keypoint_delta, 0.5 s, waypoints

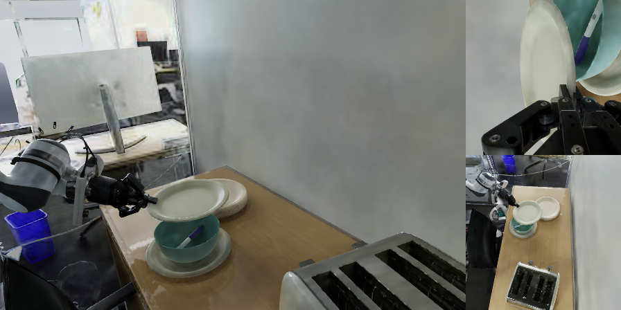R -248 404 716, 95 31 -4, -31 95 -1, 7. Camera 525, -2 36 93, 100 6 0

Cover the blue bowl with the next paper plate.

R501492454497510501501496502
